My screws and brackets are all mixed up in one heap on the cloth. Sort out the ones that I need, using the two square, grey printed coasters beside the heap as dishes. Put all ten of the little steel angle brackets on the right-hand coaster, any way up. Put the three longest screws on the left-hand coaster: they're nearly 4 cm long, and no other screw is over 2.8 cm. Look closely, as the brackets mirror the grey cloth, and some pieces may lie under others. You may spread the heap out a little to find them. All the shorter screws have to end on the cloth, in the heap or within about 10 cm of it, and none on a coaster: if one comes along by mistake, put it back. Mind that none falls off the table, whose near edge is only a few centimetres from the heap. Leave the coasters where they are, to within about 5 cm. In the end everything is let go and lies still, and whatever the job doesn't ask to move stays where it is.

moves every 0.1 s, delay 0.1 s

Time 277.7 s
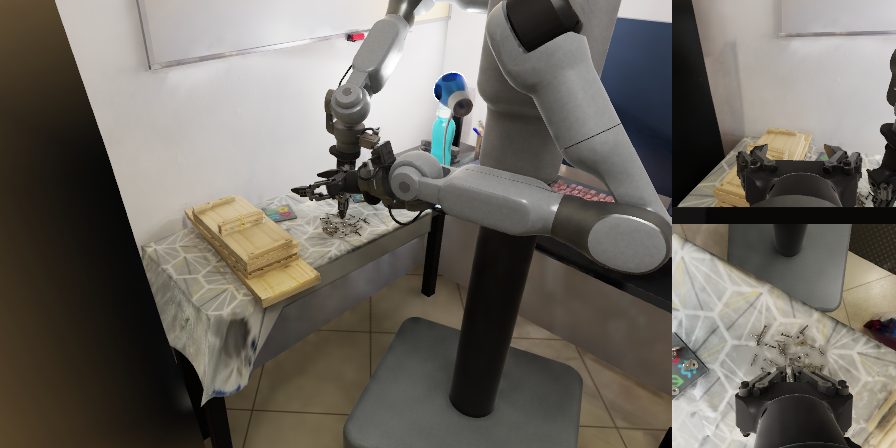C531 R504665532495600500468498405010e550532589 L478619493423528557559499581090e610596400

R501507500
R500503500
R500501500500500500490e505511505
R500501499500500500490e506513506
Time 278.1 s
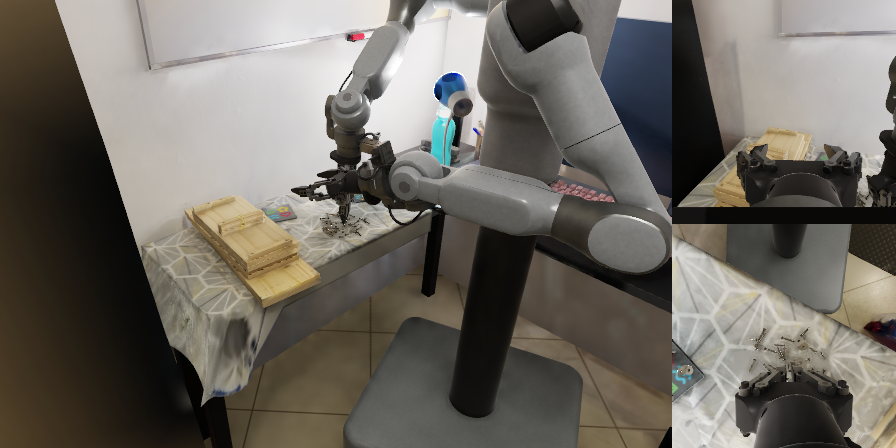C531 R504667532495600500468498405008e551537590 L478619493423528557559499581090e610596400

R501501498499501500495
hold
hold
hold
hold
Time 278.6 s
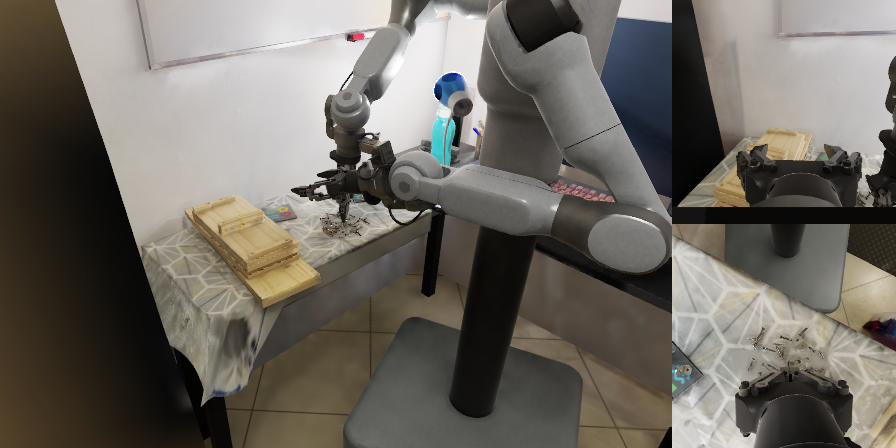C531 R504667531495600499468498405001e553539592 L478619493423528557559499581090e610596400

hold
hold
hold
R501497500
R501494500
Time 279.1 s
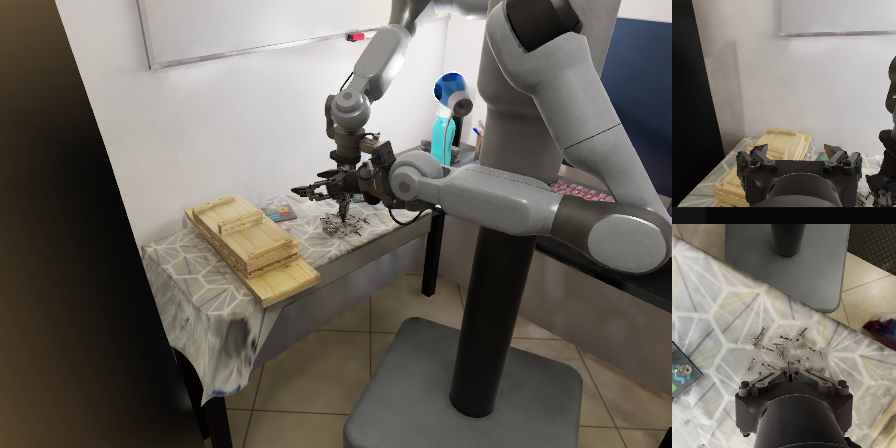C531 R504667531495600499468498405001e553539592 L478619493423528557559499581090e610596400

R499485501
R495476501
R490476502500502501500e505495508
R488481503e505499507
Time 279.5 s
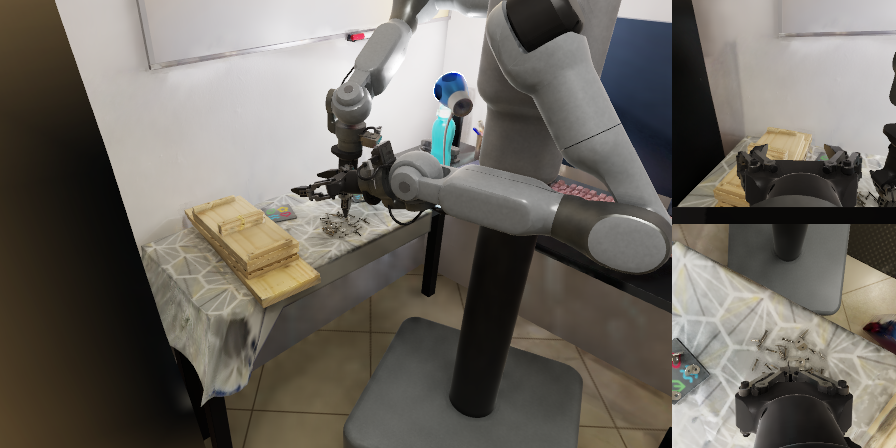C531 R505662532496600500467498406001e554537593 L478619493423528557559499581090e610596400

R492490501
R495495500
R497497500
R496497500
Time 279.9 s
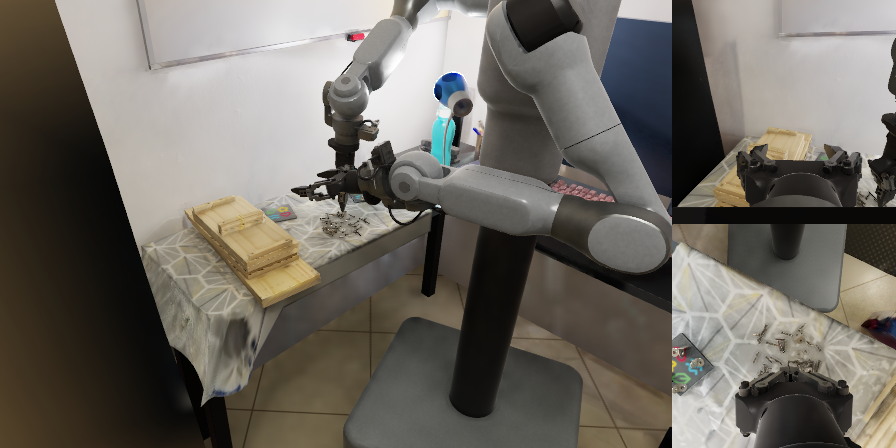C531 R503659532496600499466498406001e555537594 L478619493423528557559499581090e610596400

R496497500
R496497500
R498498500
R498498500
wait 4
R503500513500502500500
R507499525500503499500
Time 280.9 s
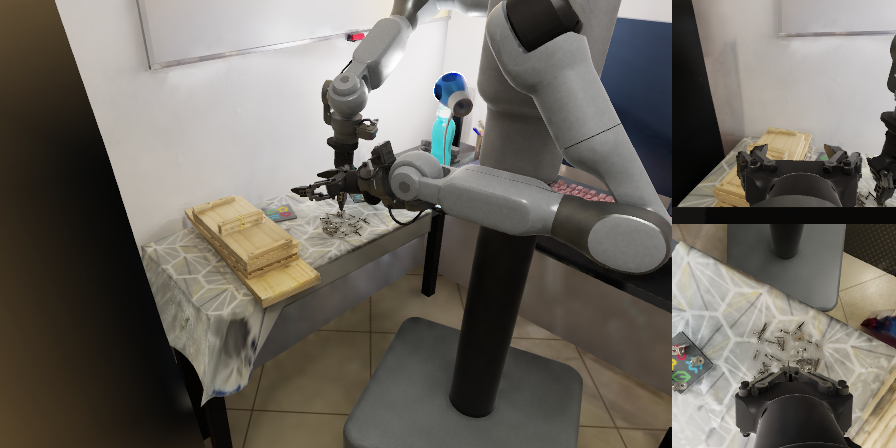C531 R502658533495600499466498406001e556536596 L478619493423528557559499581090e610596400

R513498550499505498500
R518498566499507498500
R520500579500509498500
R522500579499509498500
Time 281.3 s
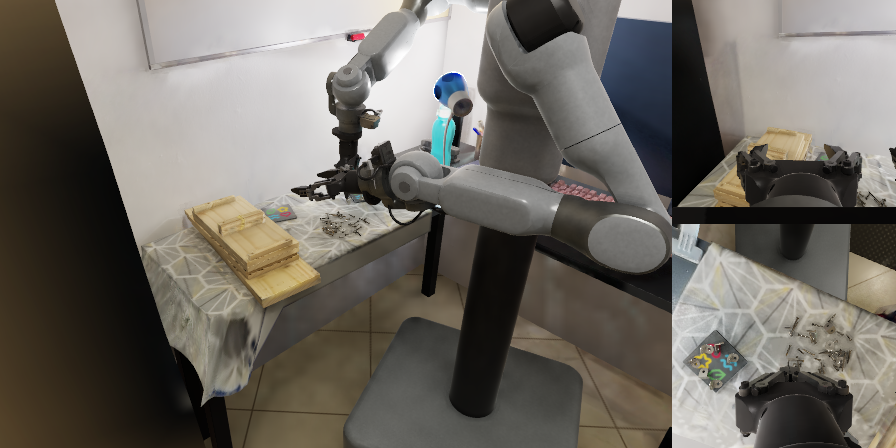C531 R507658551498600498460497408001e565534605 L478619493423528557559499581090e610596400

R518506565500508498500
R514511553500506499500
R509517527500503499500
R507521513
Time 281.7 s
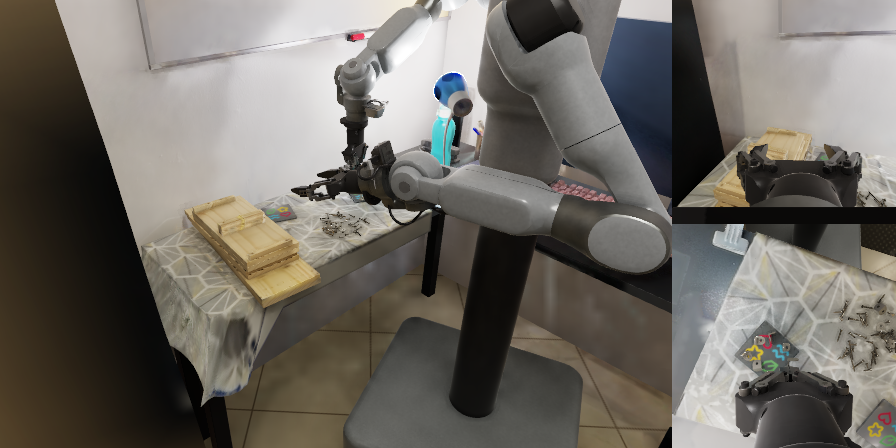C531 R512659574499600498453497412001e577532614 L478619493423528557559499581090e610596400

R505519500
R503515499
R502509500500500500514
R503505500500500500509
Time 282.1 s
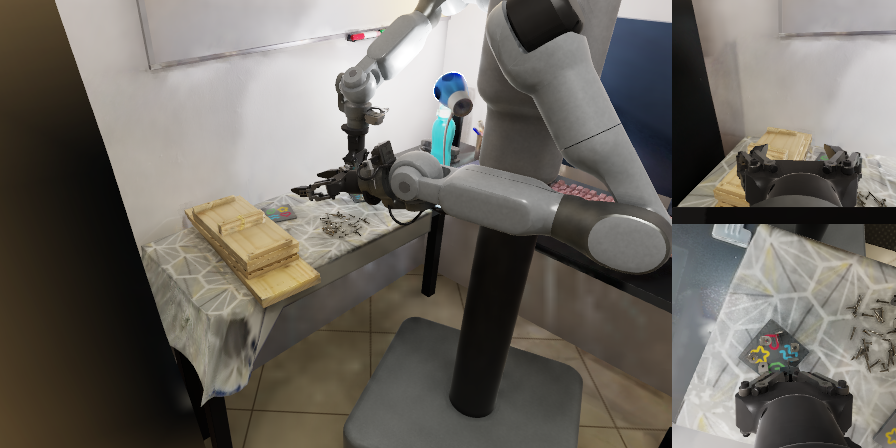C531 R513665575499600498452498413002e577535614 L478619493423528557559499581090e610596400

R503503500500500500507
R503503500
R504503500
R504503500
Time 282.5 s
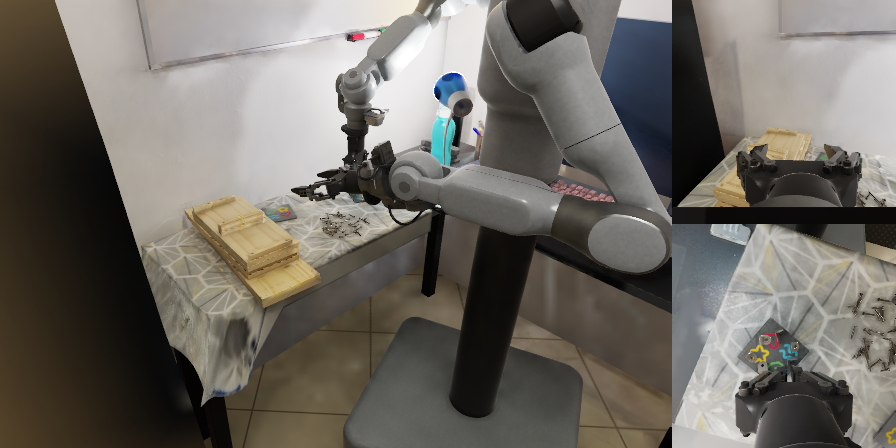C531 R513665575499600498452497413009e577535614 L478619493423528557559499581090e610596400

R503502500
hold
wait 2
R500495500
R500490500
